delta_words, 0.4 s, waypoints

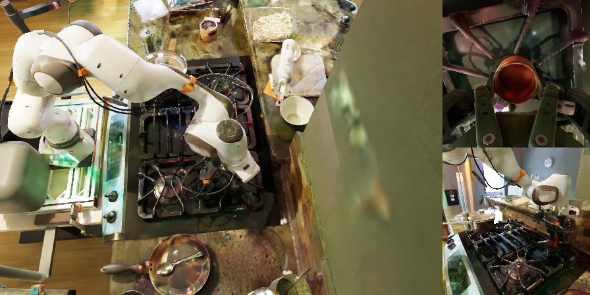R 42 1034 401, 9 100 1, -10 2 -99, 52. Camera 1110, -1 89 45, 100 1 0

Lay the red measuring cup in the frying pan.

R right 1 up 3 near 2 tipaway 0 close 40
